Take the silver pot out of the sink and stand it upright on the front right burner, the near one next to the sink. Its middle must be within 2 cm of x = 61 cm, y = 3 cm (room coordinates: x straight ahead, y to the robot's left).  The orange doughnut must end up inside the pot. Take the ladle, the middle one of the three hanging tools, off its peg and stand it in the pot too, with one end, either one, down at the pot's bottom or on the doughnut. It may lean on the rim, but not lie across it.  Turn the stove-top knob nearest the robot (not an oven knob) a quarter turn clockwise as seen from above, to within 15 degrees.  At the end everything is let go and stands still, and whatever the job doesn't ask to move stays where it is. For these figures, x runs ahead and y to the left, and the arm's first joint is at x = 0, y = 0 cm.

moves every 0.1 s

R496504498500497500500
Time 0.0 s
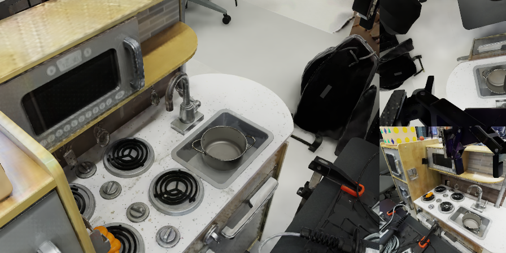C545 R582581392519597518421525445088e616472281

R492508496499495500500
R481517492498488500500
R472524488498482500500
R475521490498485500500
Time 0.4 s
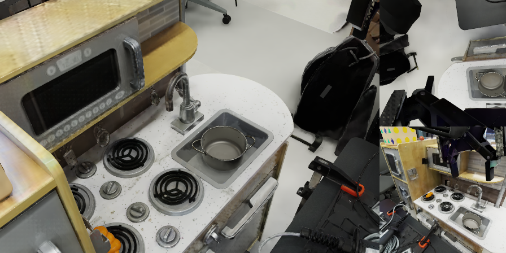C545 R578585390517597518427525437088e615472282

R472524488498483500494
R470526488498481500494
R474522490498483500495
R471525488498482499500
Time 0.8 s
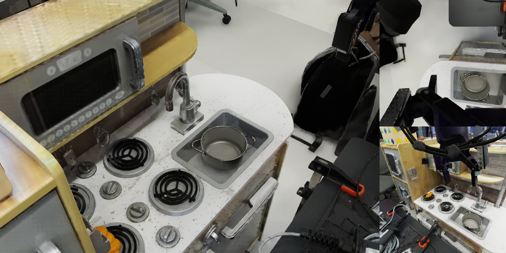C545 R570593387515597518438523425082e613472285

R469527488497480499500
R473523490498482500500
R471526489498481500495
R469527488497480500495
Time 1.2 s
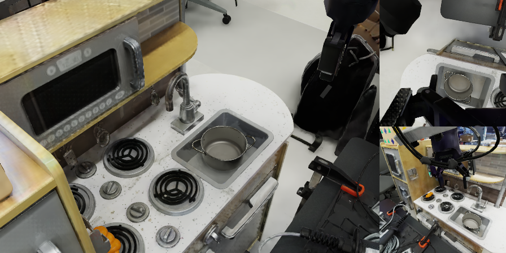C545 R562600383513598518454522414078e609472289

R473523489498483500500
R471525488497482500500
R468527487497480500500
R472524489498483500500
